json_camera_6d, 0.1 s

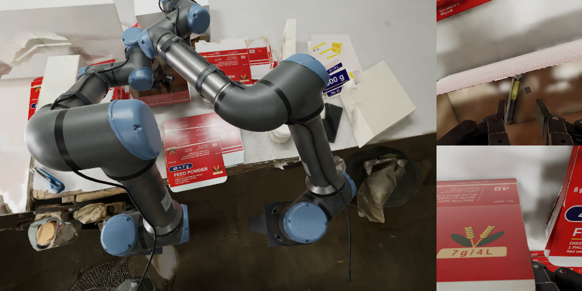R -131 -289 993, 5 62 78, 99 -13 4, 3. L -237 -247 1058, 11 32 94, -99 -7 14, 34. Camera 979, 0 -32 -95
{"right": {"position": [-0.131, -0.289, 0.993], "rotation": [-0.132, -0.773, 0.620, 0.990, -0.133, 0.045], "gripper": 0.003}, "left": {"position": [-0.237, -0.247, 1.058], "rotation": [-0.113, 0.943, -0.311, -0.987, -0.072, 0.141], "gripper": 0.034}}

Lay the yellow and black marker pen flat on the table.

{"right": {"position": [-0.131, -0.289, 0.993], "rotation": [-0.132, -0.774, 0.620, 0.990, -0.133, 0.045], "gripper": 0.000}, "left": {"position": [-0.229, -0.241, 1.077], "rotation": [-0.130, 0.942, -0.310, -0.986, -0.089, 0.142], "gripper": 0.034}}
